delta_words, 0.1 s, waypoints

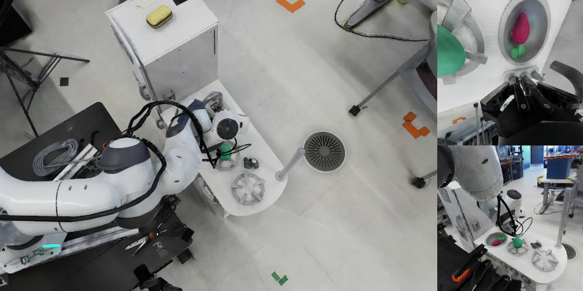R 16 1305 556, -4 86 50, -58 -43 69, 10. Camera 1366, 0 95 31, 100 0 0

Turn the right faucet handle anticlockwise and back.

R up 2 near 1 tipaway 0 close 1
